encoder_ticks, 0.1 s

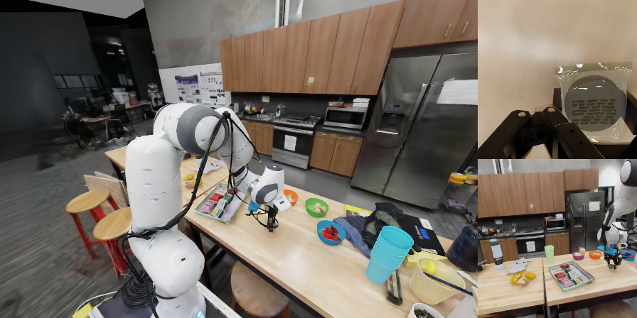R joints -6 8 -10 -145 5 155 55, 443 -137 27, 0 1 -100, 97 23 1, 55. Camera -127 -335 701, 75 49 -44, 52 -85 -5
1976,2142,1931,400,2104,3808,2678,55

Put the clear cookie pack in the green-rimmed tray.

1976,1999,1920,399,2039,3667,2729,15
